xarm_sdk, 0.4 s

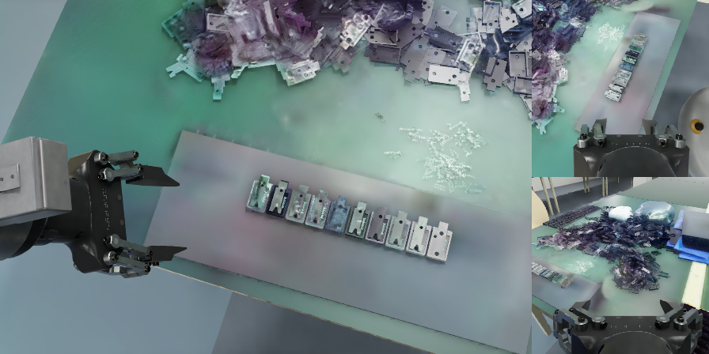R 300 -345 162, 79 19 -58, 23 -97 0, 103. L 446 114 84, 17 -44 -88, -98 -15 -11, 57. Camera 309 -17 697, 27 8 -96, 3 -100 -7
right.set_servo_cartesian([300.4, -345.1, 162.1, 179.7, -54.5, 13.6])
right.set_gripper_position(850)
left.set_servo_cartesian([446.3, 114.1, 83.7, -172.9, -27.4, -84.4])
left.set_gripper_position(471)

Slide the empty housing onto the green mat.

left.set_servo_cartesian([471.5, 83.4, 60.6, -175.7, -23.5, -92.3])
left.set_gripper_position(453)
